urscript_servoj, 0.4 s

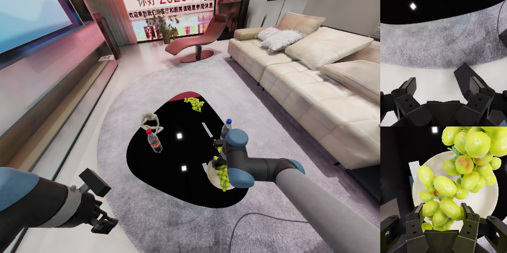R joints -194 -85 123 -128 -86 -9, 471 -211 117, 2 6 -100, -9 -99 -7, 54. L joints -204 -118 116 -88 -91 18, 319 252 320, -1 -1 -100, -66 -75 2, 85. Camera 232 -45 781, 65 -5 -76, -16 -98 -8
servoj([-3.3812, -1.4841, 2.1448, -2.2399, -1.5025, -0.1519]) # right
rq_move(92) # right
servoj([-3.5539, -2.0543, 2.0276, -1.5375, -1.5890, 0.3058]) # left
rq_move(0) # left

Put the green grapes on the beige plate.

servoj([-3.4314, -1.5296, 2.2095, -2.2589, -1.4952, -0.2374]) # right
rq_move(212) # right
